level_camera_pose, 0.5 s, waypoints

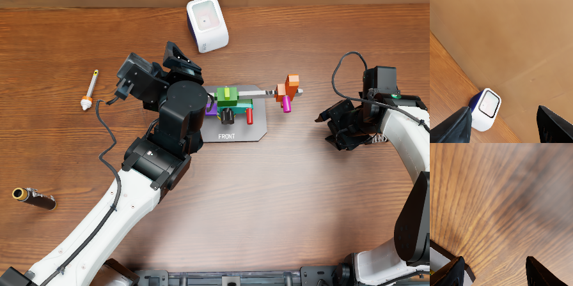R 269 832 310, -32 92 20, 48 35 -80, 48. L -93 583 357, -25 20 95, 61 -73 32, 52. Camera 896, 0 95 31, 100 0 0
R567708328468592520548535420048 L477646339475520595561427532052

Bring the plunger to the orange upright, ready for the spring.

R579712324510599510533507406049 L465648345482536592585460533052
